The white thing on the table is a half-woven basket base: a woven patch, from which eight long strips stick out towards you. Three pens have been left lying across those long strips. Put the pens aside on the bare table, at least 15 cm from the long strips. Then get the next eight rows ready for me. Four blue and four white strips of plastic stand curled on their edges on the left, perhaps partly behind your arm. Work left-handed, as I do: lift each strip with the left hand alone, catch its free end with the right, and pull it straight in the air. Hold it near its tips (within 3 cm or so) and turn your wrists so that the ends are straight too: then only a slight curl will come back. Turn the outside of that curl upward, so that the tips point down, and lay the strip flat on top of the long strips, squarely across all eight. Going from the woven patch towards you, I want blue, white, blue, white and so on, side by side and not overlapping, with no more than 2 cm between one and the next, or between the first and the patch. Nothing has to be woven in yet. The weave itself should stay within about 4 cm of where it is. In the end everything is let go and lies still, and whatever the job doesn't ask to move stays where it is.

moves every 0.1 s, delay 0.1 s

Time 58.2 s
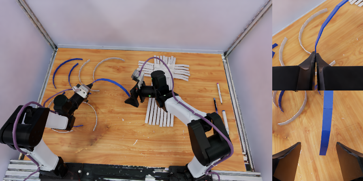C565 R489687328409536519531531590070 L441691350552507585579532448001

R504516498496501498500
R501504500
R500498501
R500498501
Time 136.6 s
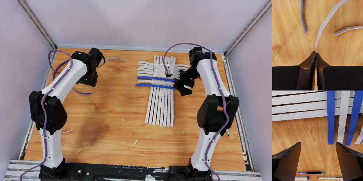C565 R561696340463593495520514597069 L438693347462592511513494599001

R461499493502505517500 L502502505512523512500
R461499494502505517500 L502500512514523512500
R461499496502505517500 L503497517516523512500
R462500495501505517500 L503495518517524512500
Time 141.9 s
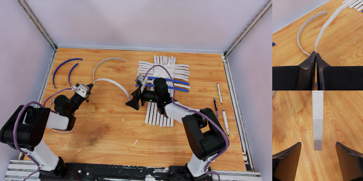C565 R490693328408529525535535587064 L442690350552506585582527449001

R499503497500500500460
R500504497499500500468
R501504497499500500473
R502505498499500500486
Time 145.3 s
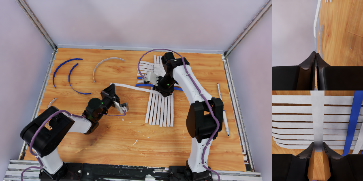C565 R538697333472596491517514598014 L472690347553518583505597476001

R571495476487499468490 L456503514504476514500
R575495477488498465490 L460505513504476518500
R572494478488498467490 L457505513504476516500
R571493477488499467490 L456505513504475514500
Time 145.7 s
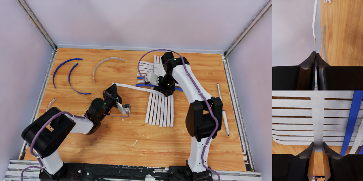C565 R542697334480598491516512598014 L476689347551519584496598480001

R575492479489498464490 L460505512504475518500
R572491479489498466490 L457506512504475516500
R570491478489499467490 L456505513503475514500
R574490481489498464490 L459505512504475518500
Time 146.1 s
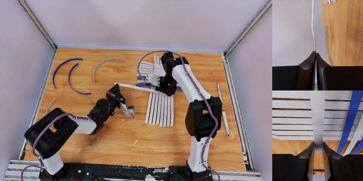C565 R545698334487599491515511598014 L478689346550520584489598483001

R571490480489499465490 L457506512503475517500
R570490480489499467490 L455506512503475515500
R573488481490498464490 L459506511504475519500
R571487481490499466490 L456507511503475517500
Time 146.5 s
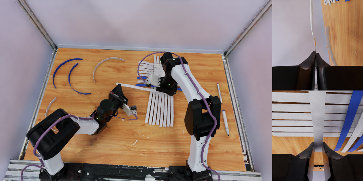C565 R548698335494599491513509599014 L481689346547522585481597485001

R569487481490499466490 L455506512503475515500
R573488480489501470490 L459507513503476512500
R570488479489501472490 L456507514502476510500
R568488479489501473490 L455507514502476509500
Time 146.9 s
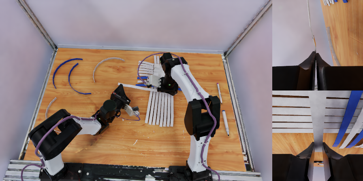C565 R551698336501600493512507599014 L484689346545523586475596487001

R573489479489502474490 L460507514502476508500
R572489479489503475490 L459506514502476508500
R571489478489503475490 L458506514502476508500
R574490477489503476490 L462507514502477508500
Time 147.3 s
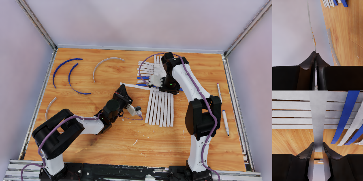C565 R553698337502600493512507599014 L486689346545523586475596488001

R571489477489503476490 L458507513502476508500
R570489476489503476490 L457508513502477507500
R574488476489503476490 L462507514502477507500
R571488476489503476490 L459507514501477507500
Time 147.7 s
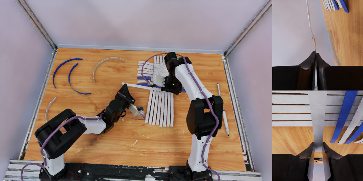C565 R556699337502600493511507599014 L489689346545523586474596488001

R570488476489503476490 L458507514502477507500
R575488476489503476490 L462507514502477507500
R571488476489503476490 L459508514502476507500
R570488476489503476490 L458508514501477507500
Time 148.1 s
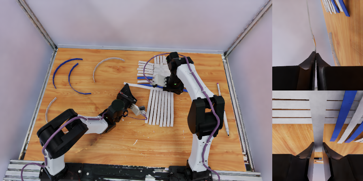C565 R558699337502600493511507599014 L491689346545523586474596488001

R574487476490504476490 L462508515501477507500
R571487476490503476490 L458508515501476507500
R570487476490504476490 L458507515502476506500
R564491481491503482490 L468510514501480503500
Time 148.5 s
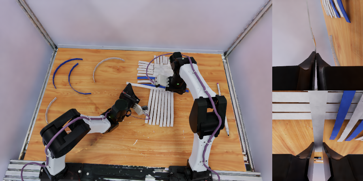C565 R562699337503600492511507599014 L495689347545523586473596488001

R558495486493503487490 L480513516501484499500
R557496487493503488490 L481513516501484498500
R550501490494503494490 L490515515501487495500
R541506491494502498490 L493515512501489493500
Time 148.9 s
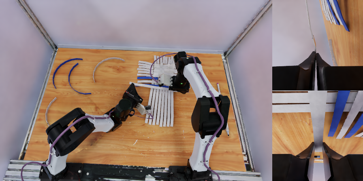C565 R566700339502600494511506599014 L499691348545523586475596487001

R536509493495502501490 L497513512501491492500
R532508491494502499490 L493510510501491494500
R525510490494502500490 L494510508501493493500
R520511491494502501490 L495510508501494492500
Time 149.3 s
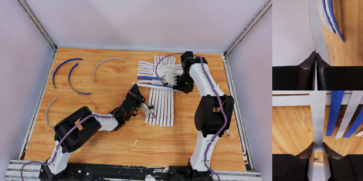C565 R570702340496600494511506599014 L502694349546522586481597486001

R518512491495502502490 L497512507501495492500
R516512491495502503490 L500512506501496492500
R514510490495502502490 L499508505501497493500
R513510489494502502490 L499507504502497493500
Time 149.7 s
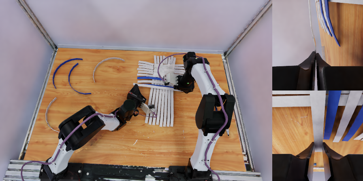C565 R571704341491599495510506599014 L503698350546521586486598484001

R512512488494502503490 L499507503502498493500
R511513487494502503490 L500509503502498492500
R511513487494502504490 L500510503501499492500
R511510487494502502490 L500507503501499493500
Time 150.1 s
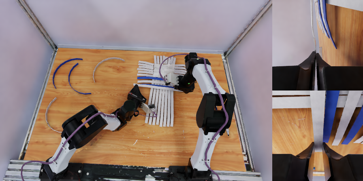C565 R571707342486599496510506599014 L504700350546519587491598484001

R511507487494502501490 L500503502502499495500
R511506486494502499490 L500500502502499496500
R511504486494502499490 L499500502502500497500
R511504486494502499490 L499501502502500497500
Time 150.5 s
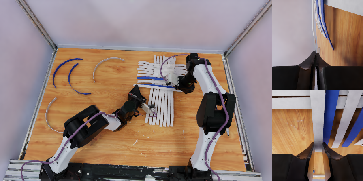C565 R571708342484599496510506599014 L504701350546518587493598483001

R511504486494502499490 L499501502502500497500
R510503486494502498490 L499502502
R509503488495502498490 L499502502
R508502491496501498490 L498500502
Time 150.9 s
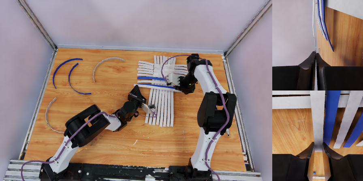C565 R571709342482598495511507599014 L504701350547516587495599485001

R507501492497501497490 L497499502
R506500494497500498490 L496498502
R505500495498500497490 L496499502
R505499496 L495500502
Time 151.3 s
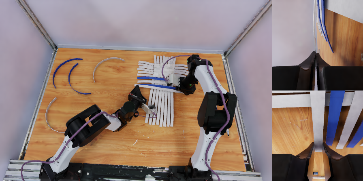C565 R572709340482598493512509599014 L505701350548515586496599485001

R505499497 L495500502
R505499498 L495500502
R504499498 L495500502
R504499498 L496500502
R504499498 L496500502
R504499498 L496500502500498501524
R504499498 L496500502500498501524
R503499499 L496500502500498501520
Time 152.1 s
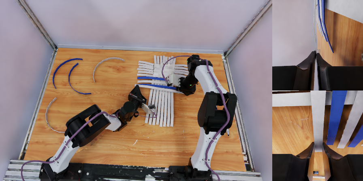C565 R574709339486599492513510599014 L504701351547515587496599485013

R491499503501499504490 L504500498
R482499506503498507490 L512501493499505500500
R482499507503499507490 L513501493499505500500
R483499506503499507490 L511501494499505500500
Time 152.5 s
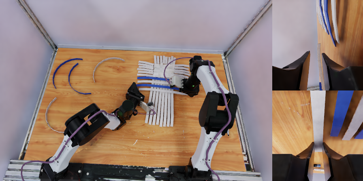C565 R578709337491599490514512598014 L500701353542515590496599485024

R485499506502499506490 L509502490496504500500
R487499506502499505490 L506503485493504500500
R492499505502500503490 L497501479488503500500
R497498505 L488496475484502499500
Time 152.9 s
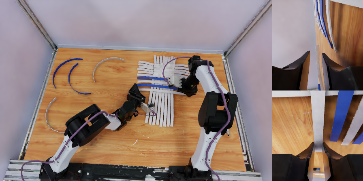C565 R575709338486599490512512599014 L502703351544518588495598482024

R500498505 L473481476481499497500
R502498504 L463469479481497495500
R502498503 L463476486485491491500
R502498503 L465490491488485489500
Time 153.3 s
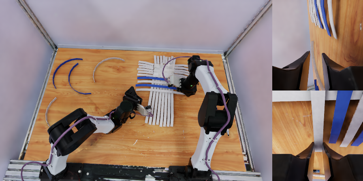C565 R574709338485598491512511599014 L497696344545529584498595468024

R502499502 L468508496491479488500
R502499502 L468519495491476488500
L467514496494474487500
L468511497496473486500
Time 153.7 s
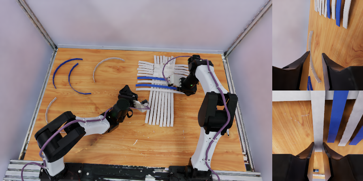C565 R574709339485598492512510599014 L489692345534529590519591463024

L470509496496473485500
R502501499 L472509496497473485500
R502501499 L473508497497473485500
L474505498498472485500
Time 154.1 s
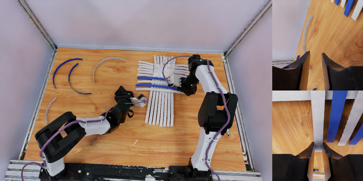C565 R574709339485599492512510599014 L482693344517528594540586467024

R501501499 L476503499499472484500
L476504498499472484500
L475506497498472485500
L474507496498472485500
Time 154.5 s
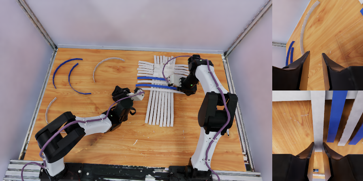C565 R574709339485599492512510599014 L478692345501527596558578477024

L474506496498472486500
L472506496498472486500
L470506496498471487500
L469506495498471487500
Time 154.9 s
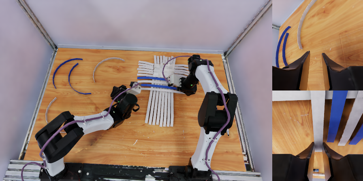C565 R574709339485599492512510599014 L474692345483531594576565492024

L466506495497470487500
L464507495497470488500
L463509493497470489500
L463511491496471490500
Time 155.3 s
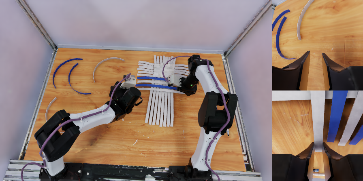C565 R574709339485599492512510599014 L470690346470536588585551509024

L463512489496471491500
L463511489496471491500
L463510489496471491500
L463510488496471491500
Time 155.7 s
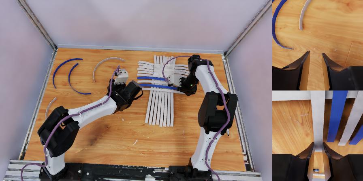C565 R574709339485599492512510599014 L464692347454545577588536532024

L463511488495472491500
L465511487495473490500
L466511486494473490500
L468511486494474490500
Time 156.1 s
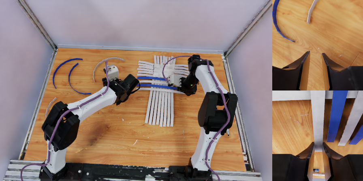C565 R574709339485599492512510599014 L458693347445552565583524550024

L470510486494474489500
L470510485494474489500
L470510485493474489500
L471509485493475489500
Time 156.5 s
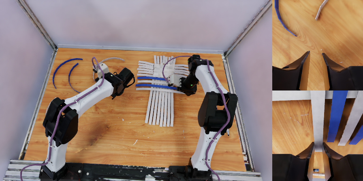C565 R574709339485599492512510599014 L452694347441562551572511569024

L471510485493475489500
L472510485492475489500
L473509485492475489500
L474509485492475489500
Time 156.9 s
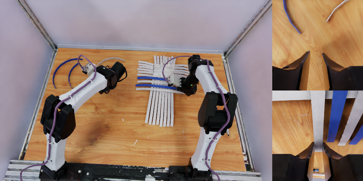C565 R574709339485599492512510599014 L446696347442574535552501585024

L474509484492475489500
L475509484492476488500
L476508484492476488500
L477508484492476487500
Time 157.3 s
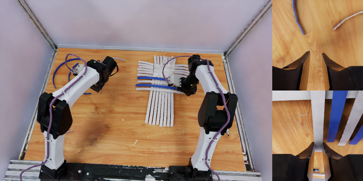C565 R574709339485599492512510599014 L441697347447582522534496594024

L479507484492477488500
L481505484493479489500
L484503485493482491500
L486502484493484492500
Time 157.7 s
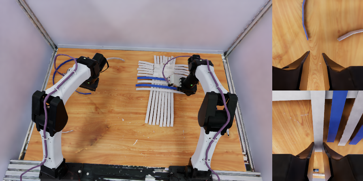C565 R574709339485599492512510599014 L436699347457589510512495599024

L486501484493485493500
L485501484493485493500
L485500484493488494500
L487499483493492497500
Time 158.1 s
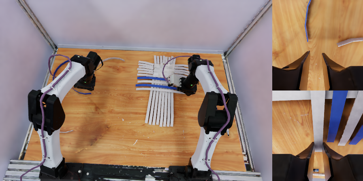C565 R574709339485599492512510599014 L434701347465593504498495600024

L490499482493495499500
L493498482493498501500
L493498482493498502500
L492498482493499502500
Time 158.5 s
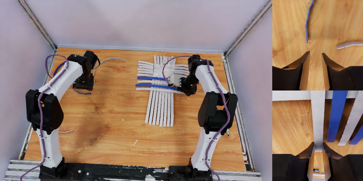C565 R574709339485599492512510599014 L433701347468595503493495600024

L491498482493499502500
L492498483493499502500
L493498485494499502500
L494498489496499502500
